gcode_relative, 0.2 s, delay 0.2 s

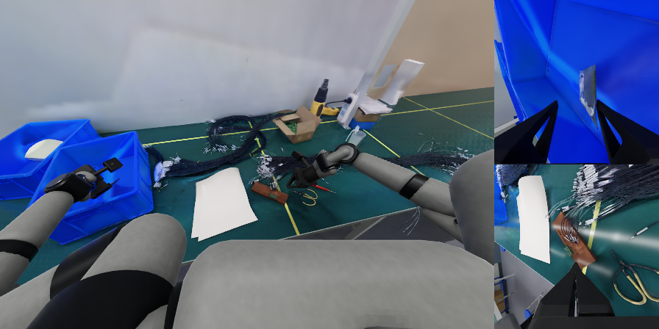R 444 -112 82, 11 58 -81, 34 -79 -51, 0. L 437 637 110, 50 42 -76, -43 -64 -64, 62. Base. Camera 63 58 601, 69 0 -72, 0 -100 0

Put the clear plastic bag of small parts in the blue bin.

T2 G91 G1 X-5.7 Y-11.0 Z18.9 A-0.9 B0.1 C0.3 S64.3
